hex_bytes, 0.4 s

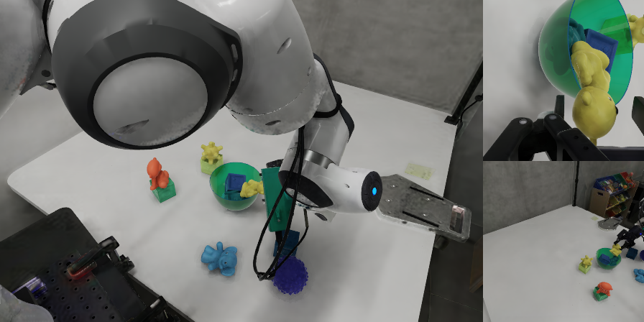R 67 607 558, -47 64 61, -12 -73 67, 64. Camera 718, 0 68 74, 100 -1 0

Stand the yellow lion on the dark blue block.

7FD80180380080080045B
